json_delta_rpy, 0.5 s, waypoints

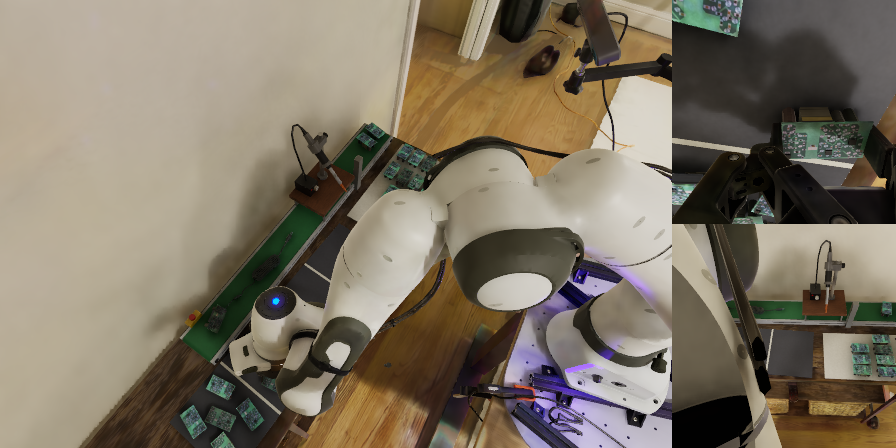R 505 379 23, -3 25 -97, -99 -12 0, 61. Camera 311 430 993, 27 -43 -86, -85 -53 0

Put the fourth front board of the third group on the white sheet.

{"arm": {"position": {"x": 0.1, "y": -24.2, "z": 52.9}, "rotation": {"roll": -0.3, "pitch": 0.0, "yaw": -1.2}, "grip": 0.24}}
